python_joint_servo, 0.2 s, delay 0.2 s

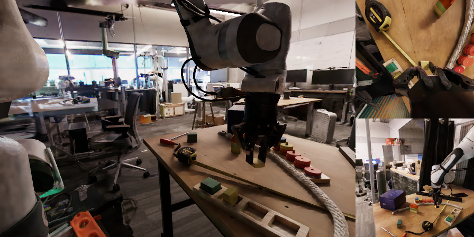R joints -39 10 25 -135 -5 141 109, 487 -110 58, -3 3 -100, 87 -48 -4, 26. Camera 71 -308 258, 62 75 -21, 77 -64 -3
arm.servo_j([-0.677, 0.168, 0.445, -2.357, -0.088, 2.463, 1.901])
arm.gripper.move(0.026)

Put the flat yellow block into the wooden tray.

arm.servo_j([-0.764, -0.018, 0.332, -2.566, 0.011, 2.538, 2.327])
arm.gripper.move(0.000)
